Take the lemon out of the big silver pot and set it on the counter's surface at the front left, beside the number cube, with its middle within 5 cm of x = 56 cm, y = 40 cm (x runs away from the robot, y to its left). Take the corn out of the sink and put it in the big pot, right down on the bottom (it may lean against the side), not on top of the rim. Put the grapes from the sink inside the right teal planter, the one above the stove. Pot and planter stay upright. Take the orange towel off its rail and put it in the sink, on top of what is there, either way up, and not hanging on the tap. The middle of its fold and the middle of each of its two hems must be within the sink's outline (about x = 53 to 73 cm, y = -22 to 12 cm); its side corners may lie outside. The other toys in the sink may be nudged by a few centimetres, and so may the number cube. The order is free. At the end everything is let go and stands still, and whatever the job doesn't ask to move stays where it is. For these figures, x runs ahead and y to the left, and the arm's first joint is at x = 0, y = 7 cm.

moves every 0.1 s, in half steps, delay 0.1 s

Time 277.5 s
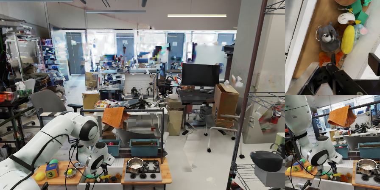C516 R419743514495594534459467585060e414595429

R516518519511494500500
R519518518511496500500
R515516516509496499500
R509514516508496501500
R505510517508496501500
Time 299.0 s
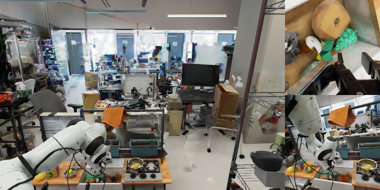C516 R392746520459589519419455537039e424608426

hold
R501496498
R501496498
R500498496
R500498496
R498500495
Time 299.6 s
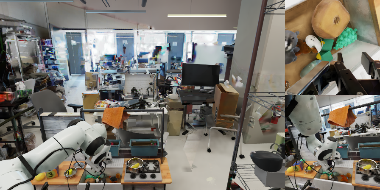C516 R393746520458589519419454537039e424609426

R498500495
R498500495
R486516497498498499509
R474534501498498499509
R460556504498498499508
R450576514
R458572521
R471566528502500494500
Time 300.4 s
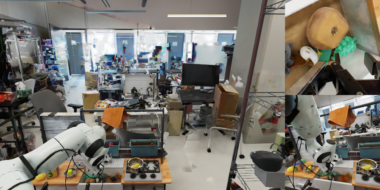C516 R385753519456588517420453536048e422613427

R483558528503500492500
R492552527503500492500
R494550523503500492500
R500542517503500492500
R505532517503500492500
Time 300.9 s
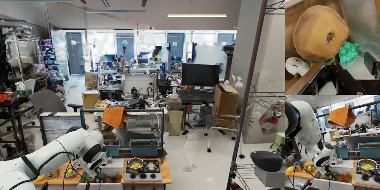C516 R381761521456588517420452536048e418621429

R507520515503500492500
R510514514501500492500
R508510512501500492507
R508510512501500492507
R505508510500500494506
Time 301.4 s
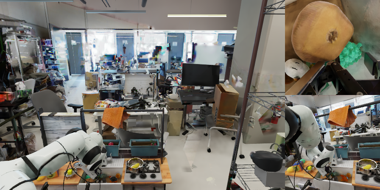C516 R381763522457588518419453536055e417624430

R504506508
R503506503
R502504501
R503502499
R503502497
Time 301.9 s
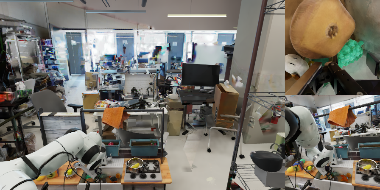C516 R381764523459589518418455535054e415624431

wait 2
R496500499
R493502502
R493502502
R493502502
R493508502
R495516502
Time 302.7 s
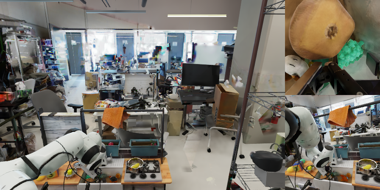C516 R381764523459589518418455536054e414625431

R495520502
R497524501
R497522501
R499514504
R498506506
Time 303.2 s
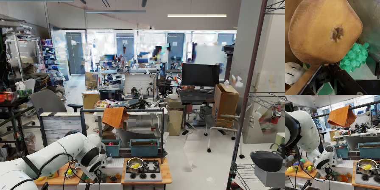C516 R381768523459589518419455537054e414628431

R499502504
hold
R499502502
R502500501
R506500500e492494504
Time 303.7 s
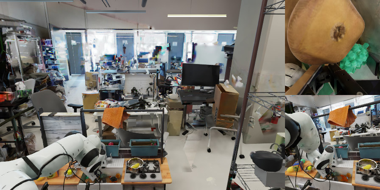C516 R381769523459589518419455538054e413629431

R511498498e494492504
R514500497
R513498494
R511498493
R507498492492490497500
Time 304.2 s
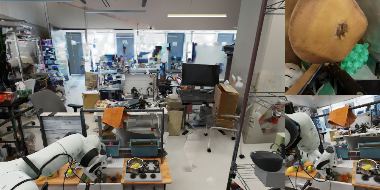C516 R382769523458589519419454538054e412629431

R502498488486484497500
R499498487480480497500
R493496489478478496500
R494496493482484496500
R496494499490490498500
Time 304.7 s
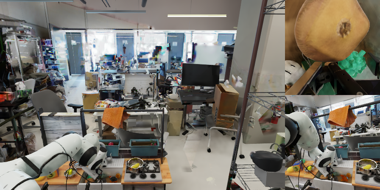C516 R381769521458591506415459533054e409630432

R498496499494496498500
R501498496
R503498497
R501498496
hold
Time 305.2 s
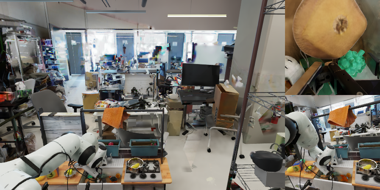C516 R381769522459591504414460532054e407630433

hold
hold
hold
hold
R504500501
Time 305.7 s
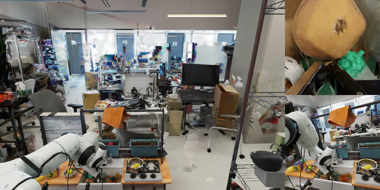C516 R381769521459591503414460533054e407630433

R508500503
R508500503500500500460
R506500502500500500460
R505500504500500500460
R504502501500500500460
R504502501500500500460
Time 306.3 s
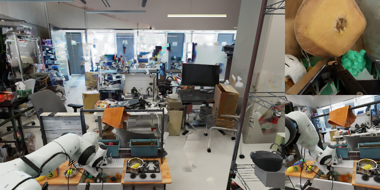C516 R381769522459591503414460533045e407630433

R502502501502500501460
hold
hold
hold
hold
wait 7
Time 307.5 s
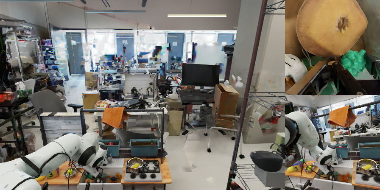C516 R382769522458591503415460533045e408630433

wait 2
R508482501
R517464500
R530432498
R544402497
R551374493
R553356490
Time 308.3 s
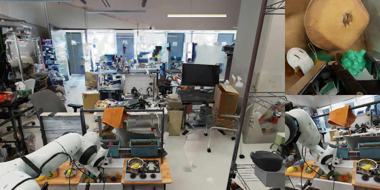C516 R387764522459591505415459533045e411626432

R561348484502498494490
R567346476506496489490
R500500500500500500490
R500500500
R494506500
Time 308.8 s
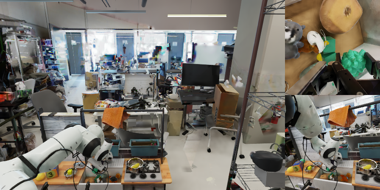C516 R394754522459591506415460533045e416616431

R497500503
R497496503
R497494503
R495494502
R496494500
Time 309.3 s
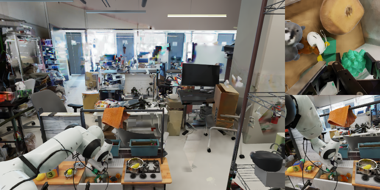C516 R394754523459591507415459534045e416617431

R496494500
R496496500
R499480491
R504464482
R512438468
R519410454
R542384445507498492490
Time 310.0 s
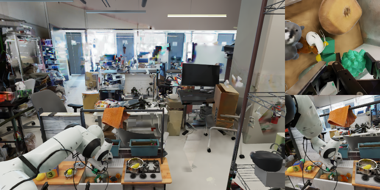C516 R394751522459591506415459533045e417612429

R562368437514498486490
R585364431521498478490
R602366427525496473490
R575402430518496479490
R579406436520496475490
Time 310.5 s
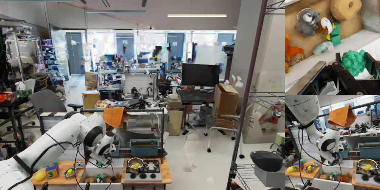C516 R409730520469593519410465527045e422593423

R585406444523496472490
R604400462529494468490
R619394467532494465490
R614406474527496467490
R602420478523496472490
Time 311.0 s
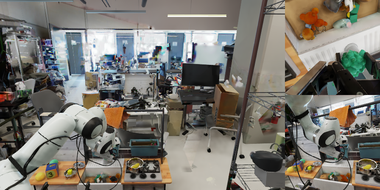C516 R428714520485592537405477519045e425580415

R589434484520496475490
R565454486513498481490
R565460492513498483490
R569460498515498482490
R580454508518498479490
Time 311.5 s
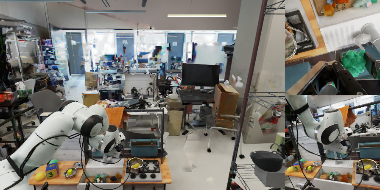C516 R441705523495588547402486515045e427576411

R571460505515498482490
R575460511513498481490
R579460517515498482490
R587458524518498481490
R572468518514500484490
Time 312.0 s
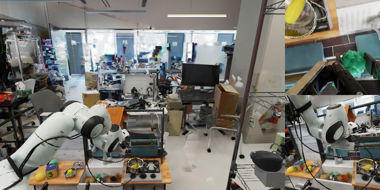C516 R454697528503583555401495513045e429577409

R575474523517500483490
R576476532520498482490
R583476541522498480490
R571484533518498485490
R569490543515500488490
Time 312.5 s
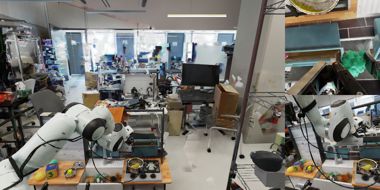C516 R466691534511577563401504511045e431580410

R566490557512500492490
R567488572509500493490
R552492560506500496490
R547500569
R542508577
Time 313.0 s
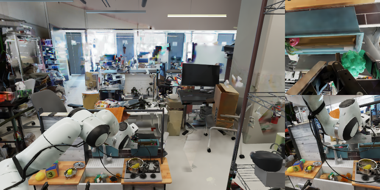C516 R477689543514573567401507512045e434589412

R541510590
R535510577
R534534570
R531554560
R527560548
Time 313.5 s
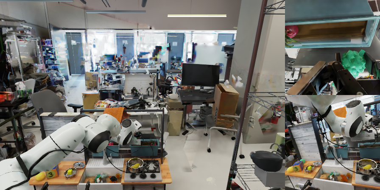C516 R481691556513574566401507511045e432601418

R523562536
R516556525
R513546518
R510536514
R507524511
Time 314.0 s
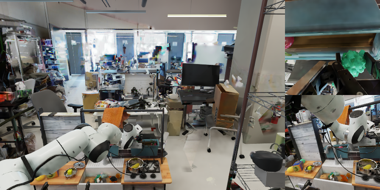C516 R483702559514573567401507512045e431614421

R505518510
R504514508
R502516507
R502518505
R502520505
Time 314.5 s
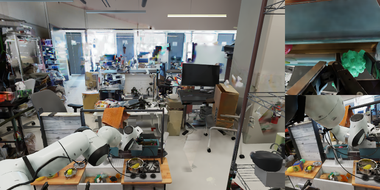C516 R483706560514573567401508512044e430619422

R502516505
R502508505
R500502506
R500498506
R498498506
